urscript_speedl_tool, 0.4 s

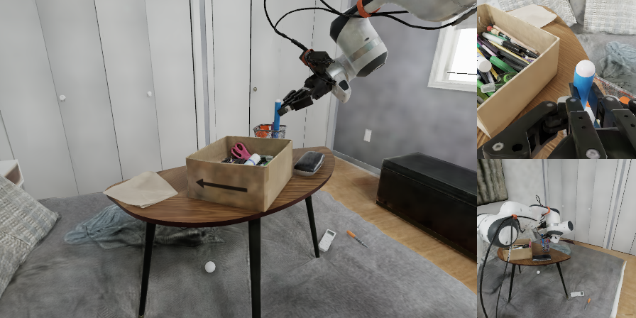R 126 137 890, -85 50 -18, -24 -6 97, 16. Camera 304, -1 31 95, 100 3 0

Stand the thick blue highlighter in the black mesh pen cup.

speedl(in_tool([-0.029, 0.000, 0.019, 0.00, 0.00, 0.00]), a=5)
rq_move(255)
